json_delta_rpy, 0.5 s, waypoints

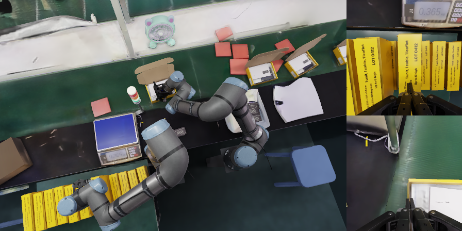R 536 205 56, -9 49 -87, 99 17 0, 4. L -29 657 282, 0 0 -100, 4 -100 0, 0. Camera 30 210 1485, 24 -6 -97, -21 -98 1

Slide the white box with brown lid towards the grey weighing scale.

{"right": {"position": {"x": 14.2, "y": 41.7, "z": 1.6}, "rotation": {"roll": 0.4, "pitch": 0.0, "yaw": 1.9}, "grip": 0.00}, "left": {"position": {"x": 0.1, "y": -0.1, "z": -0.1}}}
